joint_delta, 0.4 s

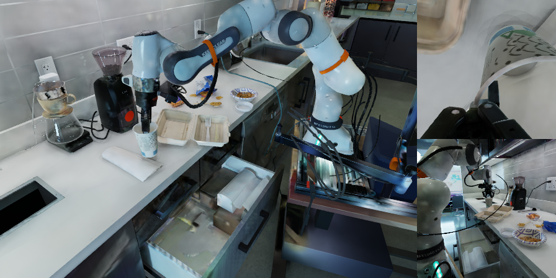R joints 28 40 8 -73 -6 121 9, 640 437 116, 10 9 -99, -46 89 3, 50. Camera 173 1139 630, 26 -79 -56, -95 -31 0

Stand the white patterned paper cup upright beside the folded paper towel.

R499348504241497615535499
